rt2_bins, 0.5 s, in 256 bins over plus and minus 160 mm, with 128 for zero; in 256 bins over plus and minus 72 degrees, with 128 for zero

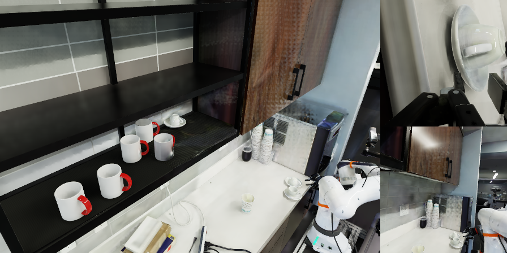R 237 -443 40, 86 31 -40, 47 -19 86, 31. Camera -101 1219 1307, 59 -65 -48, -73 -68 0

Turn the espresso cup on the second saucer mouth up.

0 126 132 132 161 133 117 142
